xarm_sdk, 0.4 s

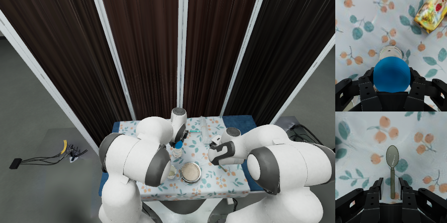R 386 -224 70, 0 0 -100, 65 -76 0, 26. L 472 48 131, 0 0 -100, 55 -83 0, 53. Camera -96 75 1107, 66 4 -75, 2 -100 -3
right.set_servo_cartesian([385.9, -224.4, 70.4, -179.7, 0.1, 40.3])
right.set_gripper_position(262)
left.set_servo_cartesian([471.9, 47.7, 130.6, -179.8, 0.1, 33.5])
left.set_gripper_position(531)

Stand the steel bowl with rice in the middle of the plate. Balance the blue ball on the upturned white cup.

right.set_servo_cartesian([387.2, -226.8, 53.2, -179.8, 0.1, 40.8])
right.set_gripper_position(261)
left.set_servo_cartesian([470.6, 48.3, 121.1, -179.8, 0.2, 33.5])
left.set_gripper_position(533)
